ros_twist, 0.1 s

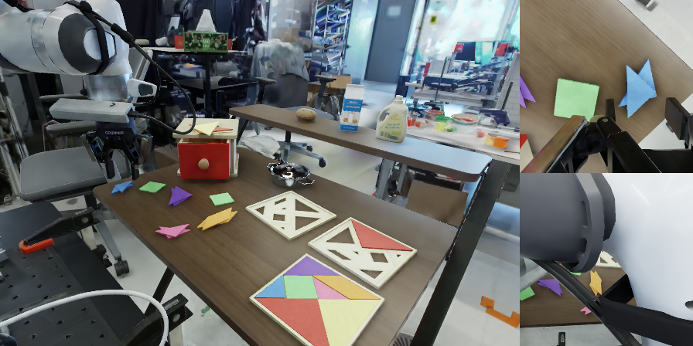R 463 291 30, -1 -1 -100, -68 73 0, 53. Camera 249 -348 318, 65 64 -41, 71 -70 4

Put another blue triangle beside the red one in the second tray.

twist: {linear: {x: -0.002, y: -0.003, z: -0.001}, angular: {x: 0.00, y: 0.00, z: 0.00}}
gripper: {position: 0.054}
